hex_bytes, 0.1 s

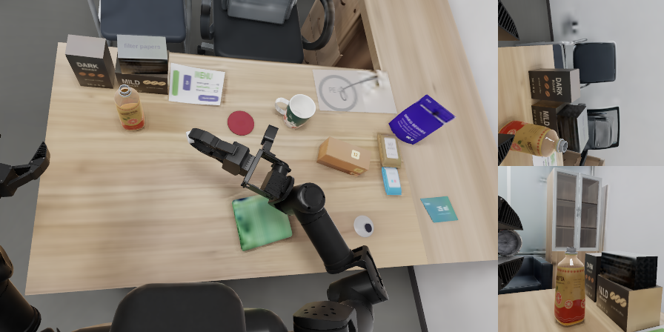R 17 742 330, -90 4 44, 5 100 1, 30. L -350 726 295, 21 27 94, 98 -1 -21, 94. Camera 946, 20 92 33, 98 -21 0

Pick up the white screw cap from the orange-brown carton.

7FB7FE7FE800800800FFF800800800800800800000
